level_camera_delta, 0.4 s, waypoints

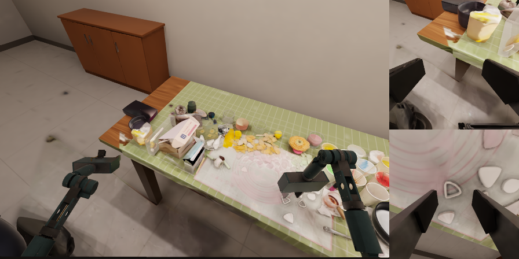R 411 768 341, 0 100 1, 100 0 4, 48. L -403 731 503, 0 65 76, 100 1 0, 80. Base. Camera 824, 0 73 69, 100 0 0

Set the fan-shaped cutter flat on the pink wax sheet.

R496540494499497500499 L500500500500500500500 B500500500
